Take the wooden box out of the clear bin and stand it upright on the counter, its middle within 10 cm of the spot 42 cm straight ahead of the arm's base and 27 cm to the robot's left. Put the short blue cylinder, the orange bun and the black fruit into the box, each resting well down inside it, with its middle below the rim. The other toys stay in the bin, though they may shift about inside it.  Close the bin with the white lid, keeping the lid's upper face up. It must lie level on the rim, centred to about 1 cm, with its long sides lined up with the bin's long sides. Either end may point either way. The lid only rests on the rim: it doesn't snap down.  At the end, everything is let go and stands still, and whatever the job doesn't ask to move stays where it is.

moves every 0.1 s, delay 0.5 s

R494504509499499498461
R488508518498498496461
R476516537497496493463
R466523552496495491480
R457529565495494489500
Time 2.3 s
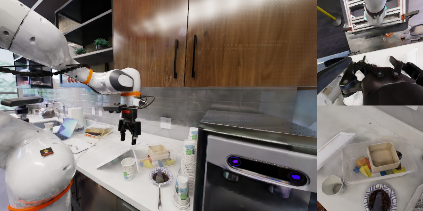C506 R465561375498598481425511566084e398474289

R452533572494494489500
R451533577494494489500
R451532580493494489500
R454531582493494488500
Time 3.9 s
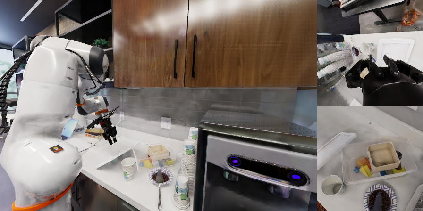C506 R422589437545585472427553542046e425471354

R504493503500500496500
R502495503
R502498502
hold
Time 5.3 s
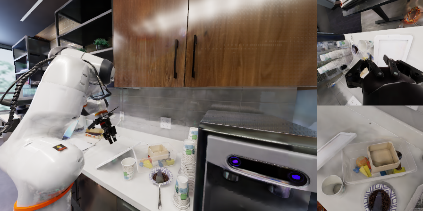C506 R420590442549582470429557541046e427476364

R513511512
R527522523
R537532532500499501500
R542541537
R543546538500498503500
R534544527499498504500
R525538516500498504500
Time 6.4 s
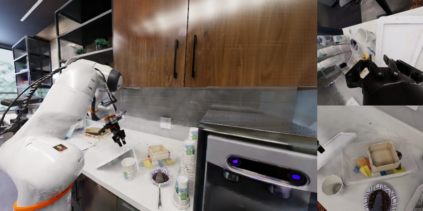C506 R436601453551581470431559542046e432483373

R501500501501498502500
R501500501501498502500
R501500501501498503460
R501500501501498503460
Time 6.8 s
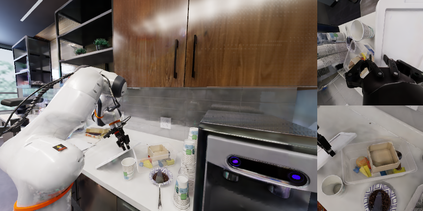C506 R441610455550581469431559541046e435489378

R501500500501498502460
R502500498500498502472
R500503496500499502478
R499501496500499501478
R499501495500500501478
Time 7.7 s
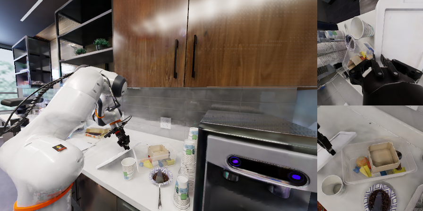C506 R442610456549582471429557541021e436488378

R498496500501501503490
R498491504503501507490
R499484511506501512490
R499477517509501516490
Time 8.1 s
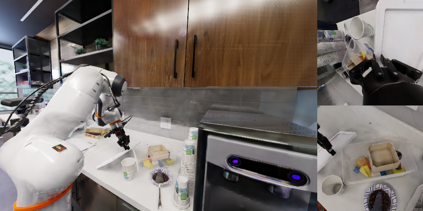C506 R442610456549582472428557541021e436488377

R500477529510500518490
R501478536510500517490
R501486548510501516490
R500494559510501516490
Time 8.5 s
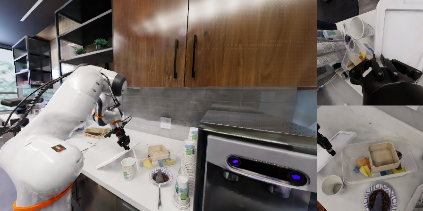C506 R442610456547584473427554541021e437487376

R499502569510501516490
R499511576509501518490
R499526574508501518490
R500538571507502517490
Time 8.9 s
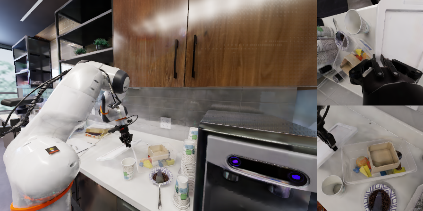C506 R443607462531593481419537545021e441485372

R500551559506502514490
R500558548505502512490
R499556536504501509490
R498550529503501507490
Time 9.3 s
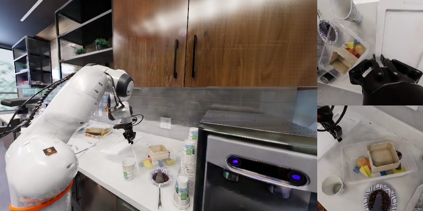C506 R444607477518598491414520547021e445489375

R498536524502501504490
R499525521
R499516519
R500511517
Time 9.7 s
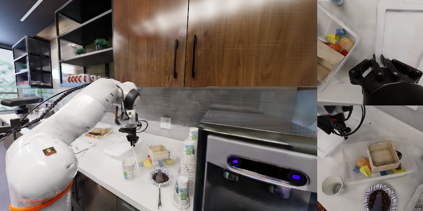C506 R445622490504600497413505549021e452502383

R500505516
R501502515
R501501515
R501501514
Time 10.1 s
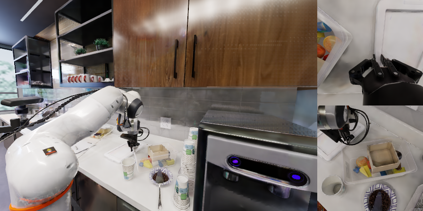C506 R444635492498600498413499549021e454512388

R501501514
R501500513
R501500511
R502500506
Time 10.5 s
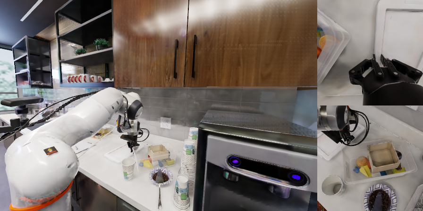C506 R444637493498600498413499549021e454514389

R502500502
R502500498
R501500497
R500500496
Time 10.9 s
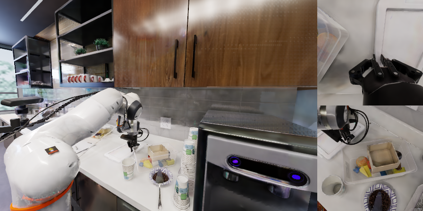C506 R444637495499600500413500549021e453515390

R500500496
R500500496
R500500496
R500500496
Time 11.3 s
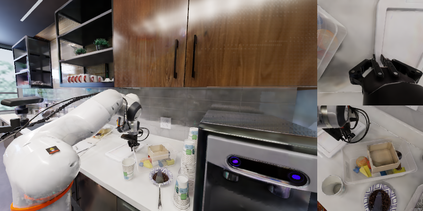C506 R444637497500600500413500549021e452516391

R500500497
R500500497
R500500497499500500525
R500500497500500500525
R500500497500500500525
R500499500501499500516
R499498502
R499497503
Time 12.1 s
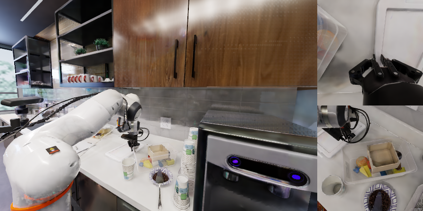C506 R444637497499600499413500550021e452516391

R499497503
R499497503
R499497503
R499497502
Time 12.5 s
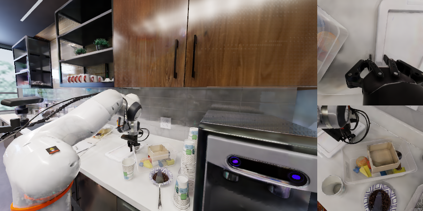C506 R444638496499600498413501550046e452516391

R500497501
R500498500
R501487499
R501477499
R501456498
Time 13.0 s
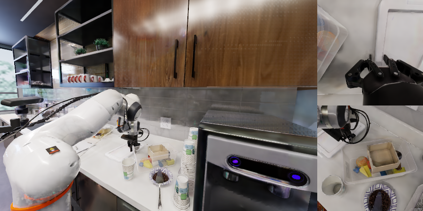C506 R444638496499600498413500549046e452516391

R501440497
R505427490498498499500
R508421484497496499500
R520431470498489498500
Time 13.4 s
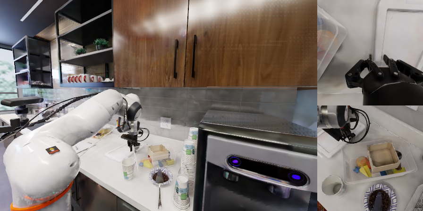C506 R444636497499600500413499549046e453515390

R531443458499483498500
R545462444501476498500
R553475434502471498500
R557482431504468498500
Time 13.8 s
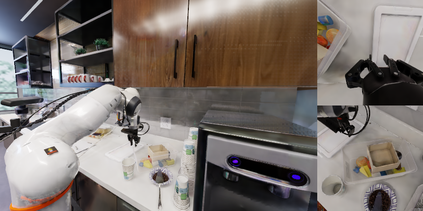C506 R444621499499600502412498548046e453508386

R557485430504466499500
R555483431505466499500
R554481433505466499500
R548481441505469499500
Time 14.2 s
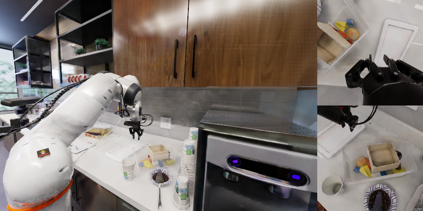C506 R454603490500600503405499530046e455494375

R543482448505472499500
R531484462504479499500
R522486474503484500500
R511489487502491500500
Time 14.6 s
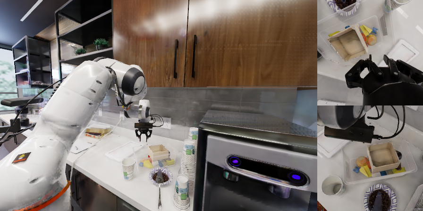C506 R472599471498600508400499494046e460483358

R503491497501495500500
R499492502
R498492504
R500492504
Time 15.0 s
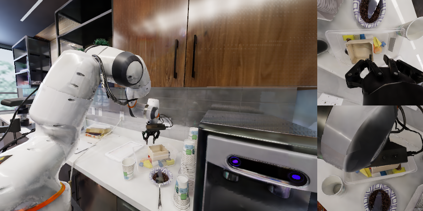C506 R486596454495599511406499466046e460477346

R501492503
R502492503
R502493503
R502495502
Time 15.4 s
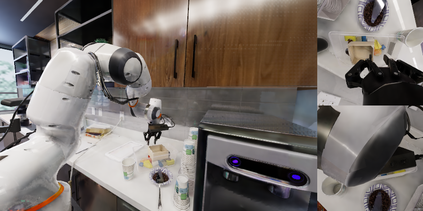C506 R488596452494599511408499460046e460476343

R501498502
hold
hold
hold
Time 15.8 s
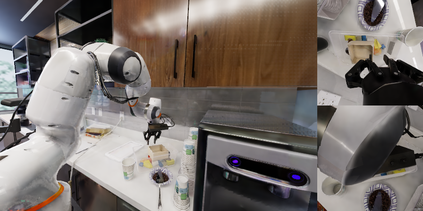C506 R488594452494599512408499460046e459476343

hold
hold
hold
R500502501
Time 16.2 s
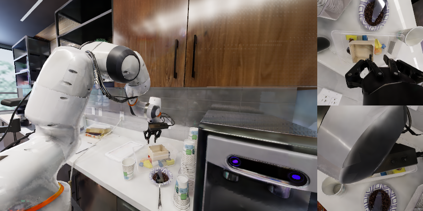C506 R488593452495599512408500460046e459476343

R500502501
hold
hold
R498510507498500499500
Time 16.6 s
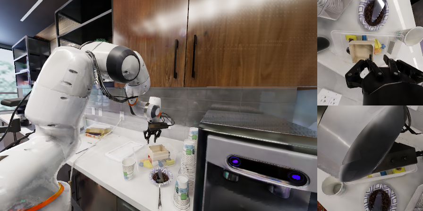C506 R488593452495599512408500460046e458476343

R497520512496499498500
R496537520493499497500
R496551527490498495500
R497560526491499496500
R499563523493499496500
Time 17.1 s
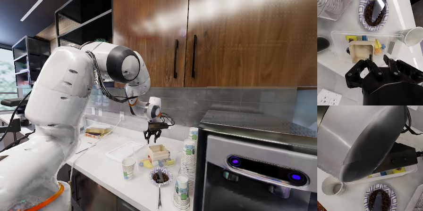C506 R488593452495599511408500460046e459476344

R503554516496500497500
R507541510498501497500
R509522507
R509508506502501497500
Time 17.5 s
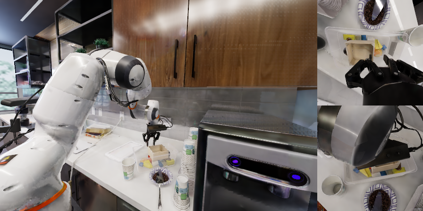C506 R486602456498600504409499458046e462481351

R507499506502500496500
R506496505502500496500
R504497504502500496500
R504498503502500496500
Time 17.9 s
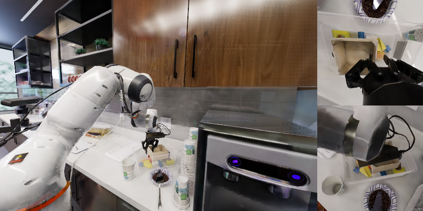C506 R484619459497600497410496458046e468491361

R502498503502500497500
R500498502
R498499501
R498500499
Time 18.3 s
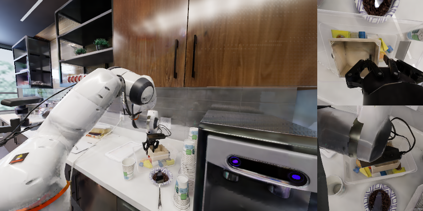C506 R485620460497600497409497458046e469492362

R499500498
R499500497
R500500497
R500500497
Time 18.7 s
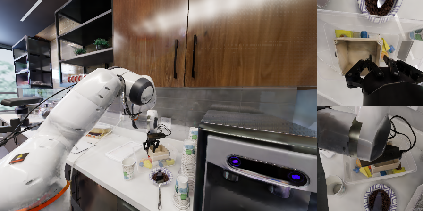C506 R486620461500600499409500458046e469492362

R501499497
R501499498
R501498499
hold
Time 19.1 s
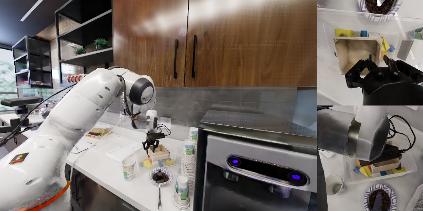C506 R486620462500600499409500458046e469492362

hold
hold
hold
hold
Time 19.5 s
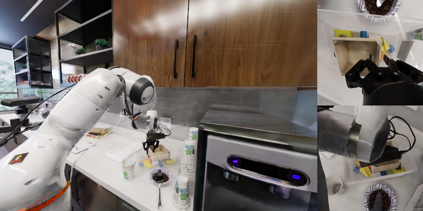C506 R486620461500600499409500458046e469492361

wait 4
R500501499500500500460
R500501500500500500460
R500500500500500500460
R500500500500500500472
R500500500500500500488
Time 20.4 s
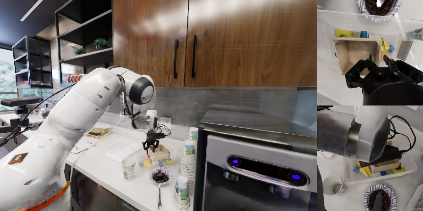C506 R486620461500600499409500458046e469492361

R500500500500500500494
R500500500500500500494
R500500500500500500494
hold
